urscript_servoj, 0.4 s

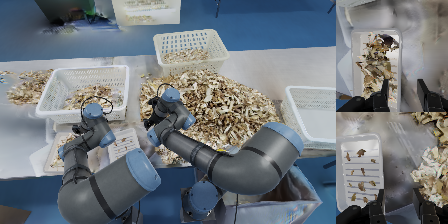R joints -53 -84 -129 -43 107 26, 381 17 164, 0 37 -93, 22 -90 -36, 41. L joints -59 -77 -139 -33 110 37, 363 388 156, 10 47 -88, -1 -88 -47, 40. Camera -137 -44 1069, 57 -4 -82, -7 -100 0
servoj([-0.9184, -1.4592, -2.2495, -0.7589, 1.8737, 0.4578]) # right
rq_move(137) # right
servoj([-1.0221, -1.3503, -2.4287, -0.5696, 1.9265, 0.6478]) # left
rq_move(140) # left

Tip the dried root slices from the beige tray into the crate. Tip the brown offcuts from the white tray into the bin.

servoj([-0.8618, -1.6571, -2.2349, -0.6128, 1.9531, 0.4779]) # right
rq_move(174) # right
servoj([-1.0211, -1.5384, -2.4993, -0.3156, 2.0248, 0.6835]) # left
rq_move(173) # left
